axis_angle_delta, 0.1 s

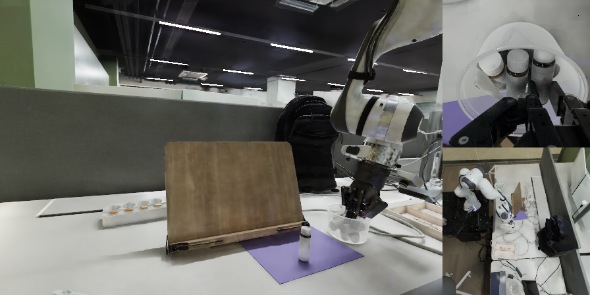R 430 -268 54, 7 29 -96, -98 22 0, 20. Camera 40 293 311, 92 -38 -11, -38 -92 4

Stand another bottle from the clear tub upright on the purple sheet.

position: 0.3 -0.2 2.9; rotation: -0.35 0.92 0.19 0.5; gripper: 0.0
